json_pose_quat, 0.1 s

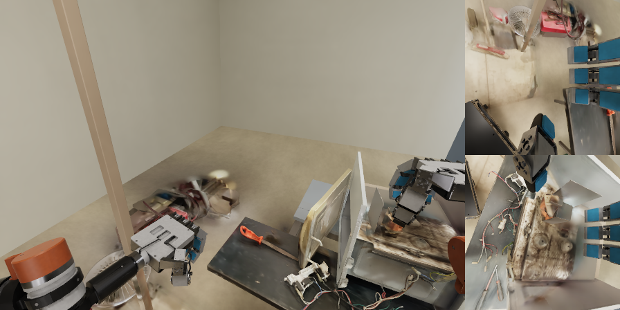R 542 -410 312, 2 7 -100, -71 71 4, 88, tips -101 -50 145, -130 -155 145, -102 -172 142, -74 -188 139. L 534 130 114, 5 9 -99, 100 -2 5, 41, tips -100 64 136, -102 120 137, -74 133 135, -44 142 127. Base. Camera 117 0 659, 90 1 -43, 1 -100 1
{"right": {"position": [0.542, -0.410, 0.312], "rotation": [0.019, -0.381, 0.924, 0.027], "gripper": 0.088, "thumb": [-0.101, -0.050, 0.145], "index": [-0.130, -0.155, 0.145], "middle": [-0.102, -0.172, 0.142], "ring": [-0.074, -0.188, 0.139]}, "left": {"position": [0.534, 0.130, 0.114], "rotation": [0.014, -0.714, -0.699, -0.050], "gripper": 0.041, "thumb": [-0.100, 0.064, 0.136], "index": [-0.102, 0.120, 0.137], "middle": [-0.074, 0.133, 0.135], "ring": [-0.044, 0.142, 0.127]}, "base": [0.000, 0.000, 0.000]}

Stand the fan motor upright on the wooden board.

{"right": {"position": [0.542, -0.409, 0.305], "rotation": [0.017, -0.381, 0.924, 0.029], "gripper": 0.089, "thumb": [-0.101, -0.049, 0.145], "middle": [-0.102, -0.171, 0.142], "ring": [-0.073, -0.188, 0.139]}, "left": {"position": [0.533, 0.129, 0.115], "rotation": [0.016, -0.714, -0.698, -0.048], "thumb": [-0.100, 0.065, 0.136], "middle": [-0.073, 0.133, 0.134], "ring": [-0.043, 0.141, 0.127]}}
